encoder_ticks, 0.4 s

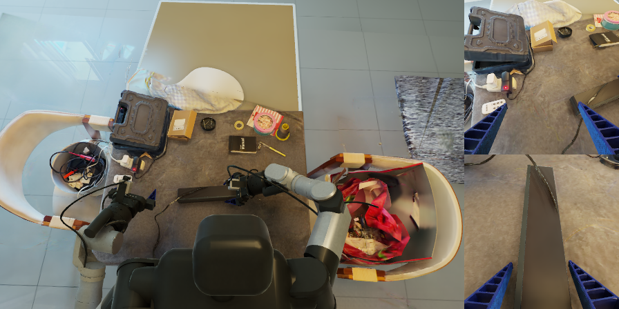R joints -69 -41 98 -68 20 -33 -18, 364 2 34, -5 79 -62, 100 7 0, 78. L joints 25 37 26 -142 55 60 96, 341 318 222, 77 -21 -60, -28 -96 -1, 103. Camera 37 -23 1312, 37 0 -93, -1 -100 0
1259,1576,3163,1273,2278,1673,1839,78,2328,2472,2340,432,2676,2725,3145,103

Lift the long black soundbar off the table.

1273,1604,3158,1309,2278,1669,1828,72,2328,2472,2340,432,2676,2725,3145,103
